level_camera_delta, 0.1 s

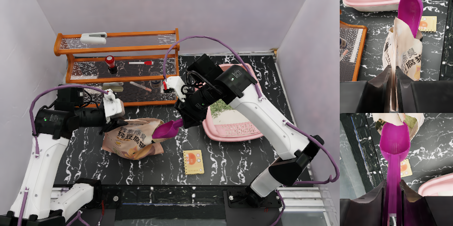R 47 655 357, -59 81 -1, 24 18 95, 20. L -153 656 359, 84 47 27, 21 18 -96, 7. Camera 934, -1 86 51, 100 1 0

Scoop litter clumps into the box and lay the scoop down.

R496502502499501499480 L501497499501501498493
